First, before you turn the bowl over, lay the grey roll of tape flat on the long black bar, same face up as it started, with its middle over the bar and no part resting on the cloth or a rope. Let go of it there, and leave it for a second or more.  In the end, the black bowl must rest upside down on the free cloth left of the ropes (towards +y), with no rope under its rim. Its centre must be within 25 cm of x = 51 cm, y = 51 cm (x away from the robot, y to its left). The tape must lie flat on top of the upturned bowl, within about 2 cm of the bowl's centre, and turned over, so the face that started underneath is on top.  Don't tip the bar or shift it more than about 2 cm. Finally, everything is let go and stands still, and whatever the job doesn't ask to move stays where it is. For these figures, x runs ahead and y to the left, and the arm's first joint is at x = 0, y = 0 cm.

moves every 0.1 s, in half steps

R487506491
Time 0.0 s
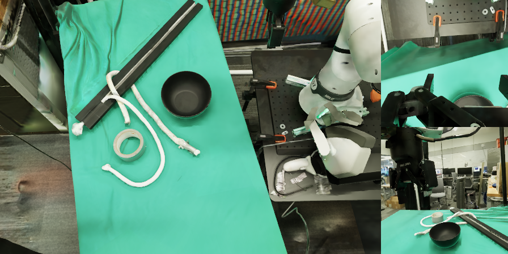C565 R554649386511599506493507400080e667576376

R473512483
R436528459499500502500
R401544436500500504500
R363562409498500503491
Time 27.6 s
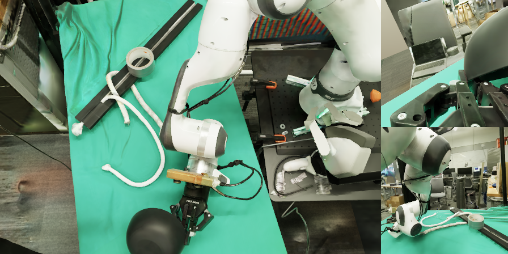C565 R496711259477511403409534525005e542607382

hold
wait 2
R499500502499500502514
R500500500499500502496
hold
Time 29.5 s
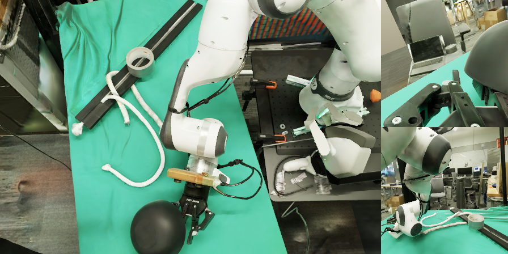C565 R496712260477514404409531526020e542606382

R501540513540496504500
R502540516544494509500
R501540520545492512500
R498538529542492516500
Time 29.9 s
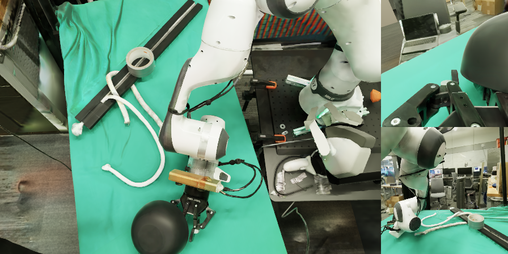C565 R498718263478530407407522529023e544602378

R494538539540490516500
R495532549535492516500
R496526554529492514500
R501518560522494510500
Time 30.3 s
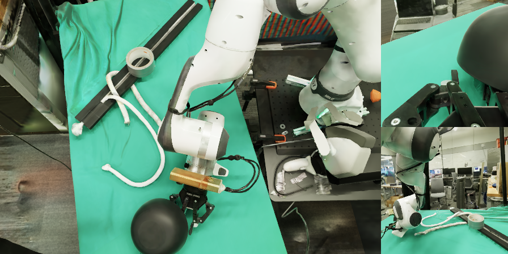C565 R497722268479541411405511528023e547598375

R509512563517494506500
R512504565517494504500
R517496566515494503500
R515488565513494501500
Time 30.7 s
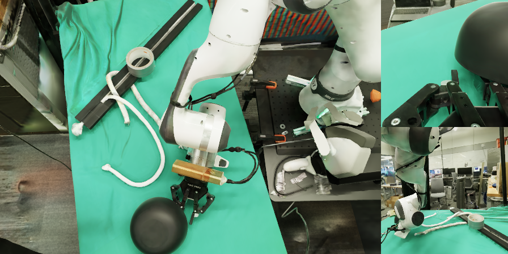C565 R497722276478545413404508528023e549595376

R516482563512496500500
R516482553511496498500
R515484543509496497500
R513488528508496495500
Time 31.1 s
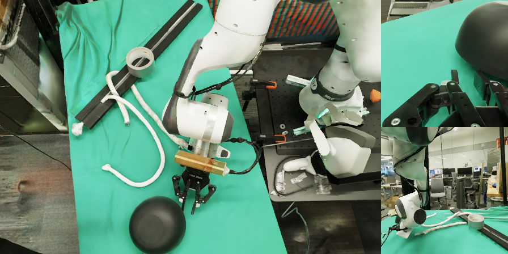C565 R499720282478548415404505528023e552590378

R511492517505496496500
R507496512505498496500
R506498509503498495500
R506500509503498495500
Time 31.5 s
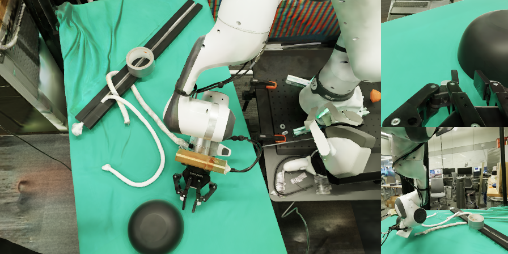C565 R499720283478548415404505528023e553589378

R505500508503498495500
R505500508
R502500508
R501502506
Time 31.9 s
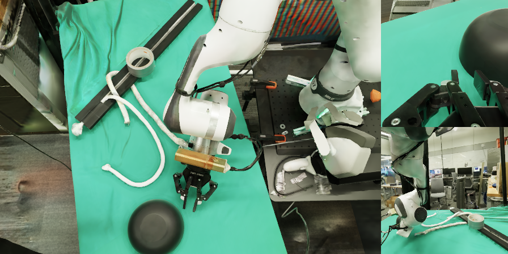C565 R500719284480549415404506527023e554588378

R501502503
hold
hold
hold
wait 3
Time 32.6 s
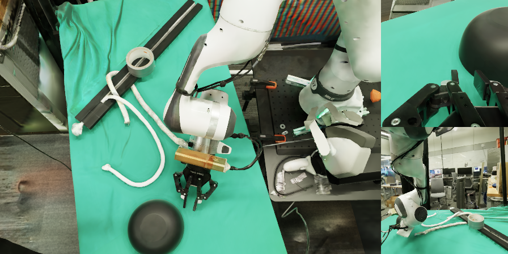C565 R500719284480550416404507527023e554588378

hold
hold
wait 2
R496500500
R498490506503494502500
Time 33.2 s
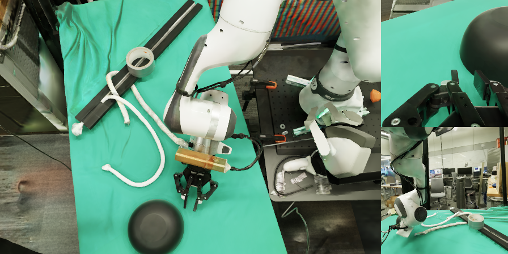C565 R500719284480550416404507527023e554588378

R500480512509490504500
R503454528522476510500
R507426545533464515500
R508404565545450519505
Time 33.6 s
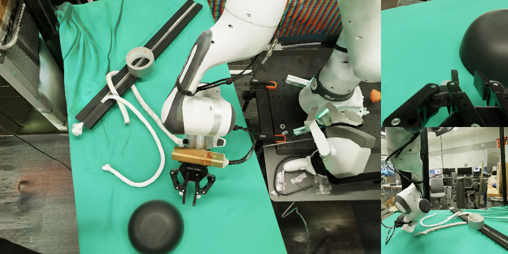C565 R499715288489558419401500513024e559583377

R512414558539460518505
R517410573545456519500
R525440561535468513500
R518444586541458514508
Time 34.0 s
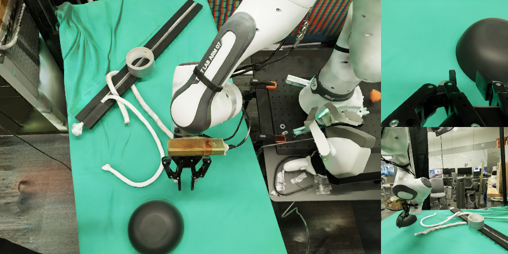C565 R497703297498573432401488491029e572572374

R519462570530466510508
R511450597540452512506
R503440621551440517508
R495426644563428520508
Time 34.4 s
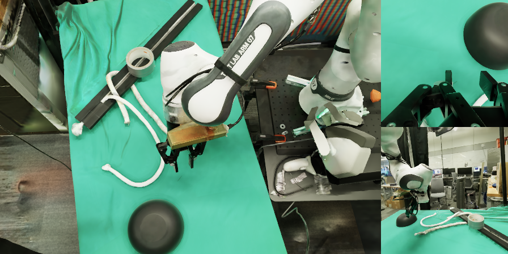C565 R496696308503585448407484468038e580567373

R486414653567424522515
R483410656569422523509
R482430653569420519514
R482450653571420515507
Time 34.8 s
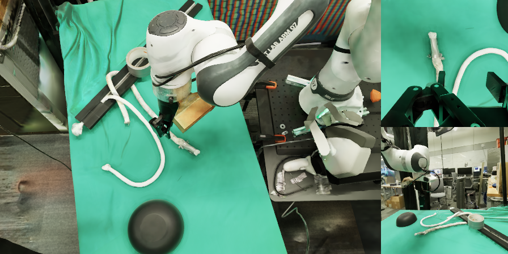C565 R490682331501599484429490431054e592563373

R481488647574418507511
R480516644574416503505
R478542641576416497508
R476558640578416493500
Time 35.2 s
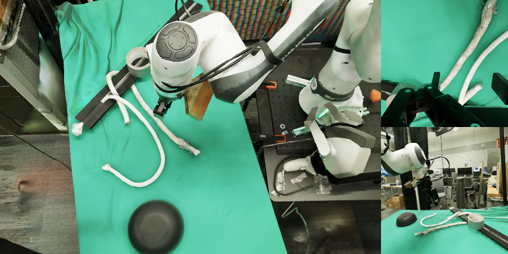C565 R484679355488595528464522409067e593562373

R476570640580418490508
R476574637580418490505
R473576633580420490507
R473576630579422492500
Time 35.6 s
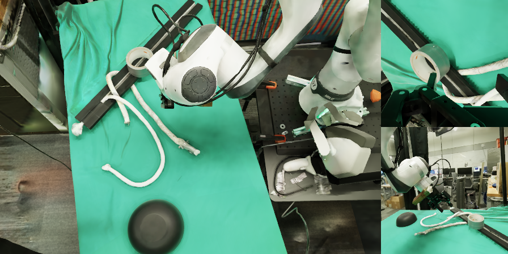C565 R478685376469575558499561421076e587565374

R475582615578424493505
R478588600575426494500
R480594578570434495500
R481594562565442495500
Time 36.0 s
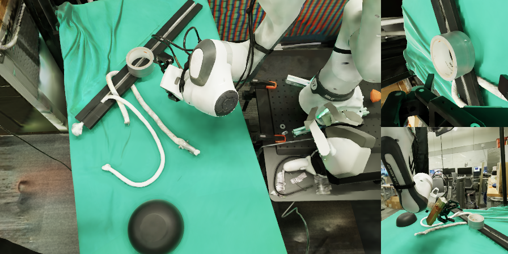C565 R473695391444551565522585453079e578569375

R476586549553458496500
R471578541541470496500
R469560540527482496500
R465546539517492496500
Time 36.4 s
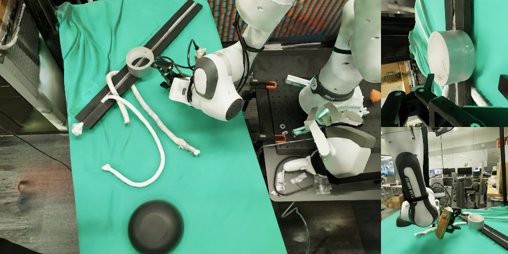C565 R470704396433539563528592473079e569574376

R471532534510498495500
R477524528508500495500
R487522520508500495500
R495524518506500494500
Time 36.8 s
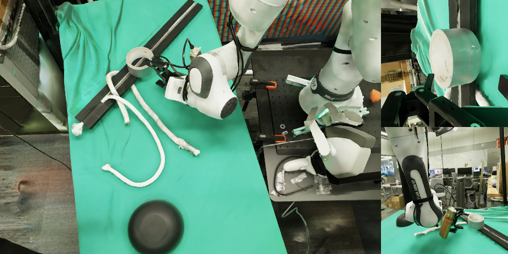C565 R466704398432537563527593474079e566576376

R501524517507500493500
R502524518507500493500
R502524518507500493500
R502524518507500493500
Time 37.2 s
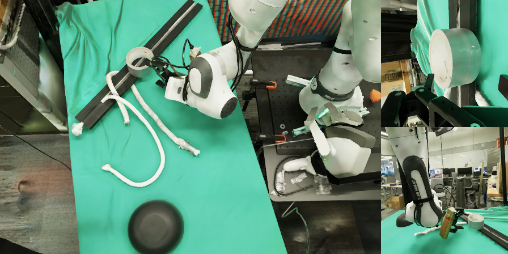C565 R466705398432537563528593475079e566576376

R502522516506502494500
R500516512506502494500
R497508508
hold
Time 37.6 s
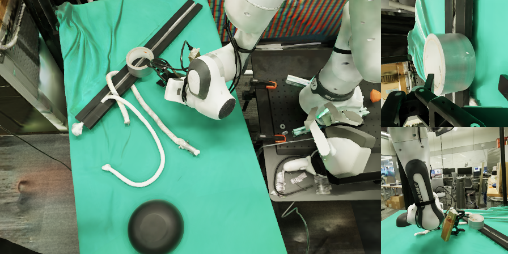C565 R466708400433537564530593477079e564578377

hold
R502494497
R505496496
R504496498
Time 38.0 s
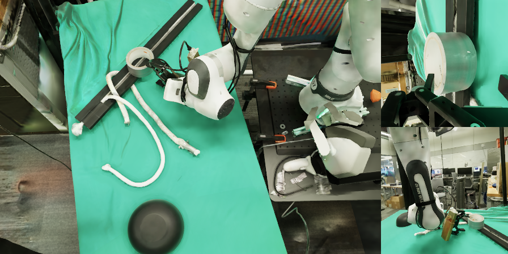C565 R466708400433537564530593478079e563578377

R506496499
R506496502
R506496502
R506496502
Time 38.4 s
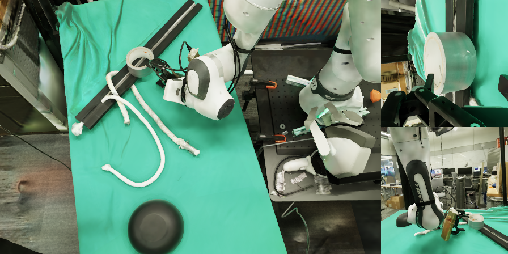C565 R466708400433537564530593477079e563578377

R504496500
R504496500
R504496500
R503496499
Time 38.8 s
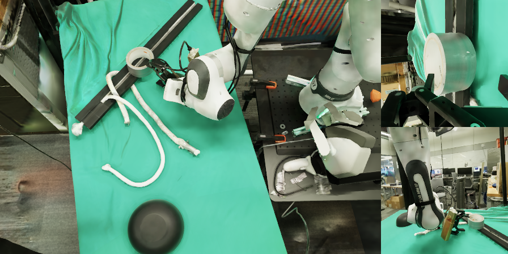C565 R466708400434538565530593477079e564578377

R503496499
R504498500
hold
hold
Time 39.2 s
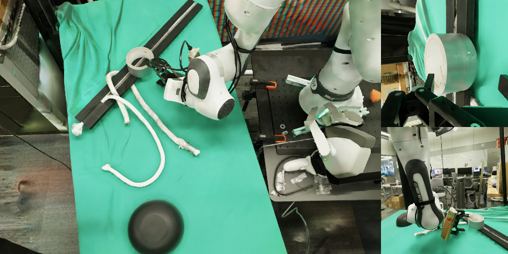C565 R466707400434537565530593477079e564578377

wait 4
R495504504
R493506507
R486510515
R479514522
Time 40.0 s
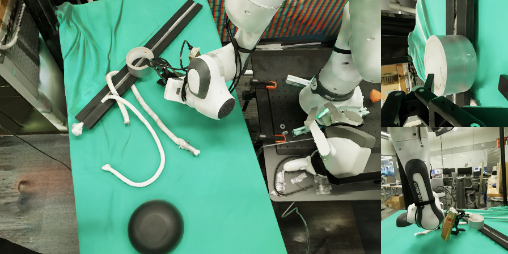C565 R467707400434538565530593477079e564578377

R469514525
R462514525
R458516525
R453520524498494499500
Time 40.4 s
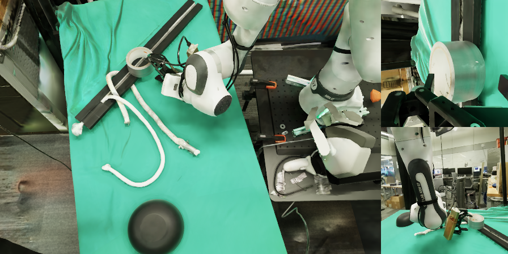C565 R465706405435536567529593477079e564578378

R454522523498494499500
R455524521497494498500
R460524514497494498500
R464524508497492498500
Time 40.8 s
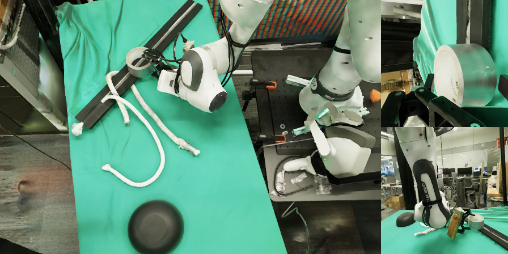C565 R462706408435536567528593477079e563579379

R469524504498492496500
R476524501498492496500
R477522499498494496500
R478522500497494498500
